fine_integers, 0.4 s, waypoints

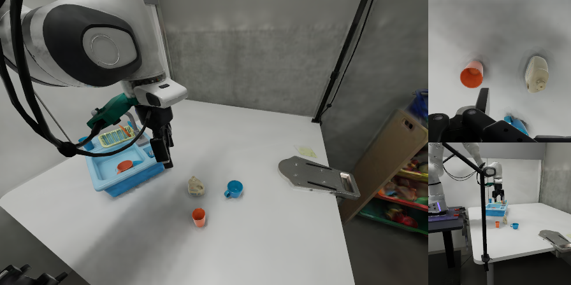R 539 -79 226, 2 -4 -100, 82 57 0, 88. Camera 295 -332 503, 74 34 -58, 40 -92 -3
53943,-7922,22576,14467,27454,-312,8790

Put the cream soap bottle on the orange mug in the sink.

59641,-10700,13047,18104,25685,12,8791
